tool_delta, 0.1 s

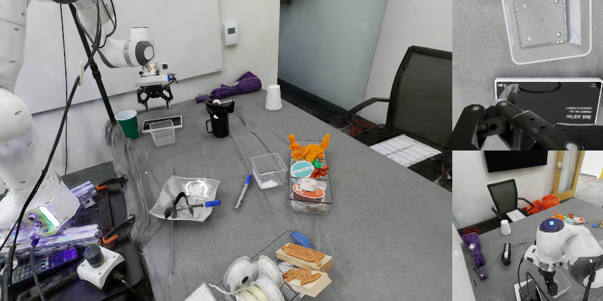R -346 510 1091, -1 100 -4, -99 -1 -14, 84. Camera 635, -4 57 82, 100 7 0

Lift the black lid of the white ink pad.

R495496497501500498500
